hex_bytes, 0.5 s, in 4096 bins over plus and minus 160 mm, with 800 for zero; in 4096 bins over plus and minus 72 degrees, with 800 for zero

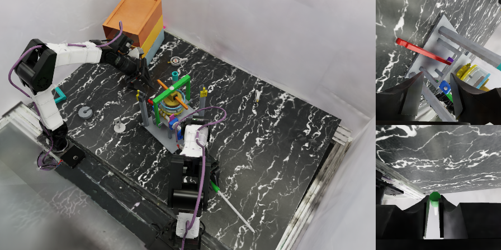R 89 1015 394, 22 94 -26, 79 -2 61, 16. L -151 990 787, 67 74 1, 74 -67 4, 46. Camera 1105, 1 85 53, 100 -1 0

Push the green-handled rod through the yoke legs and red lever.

D064657A87128094BEFFF7F67B79C2A7384F4AC875
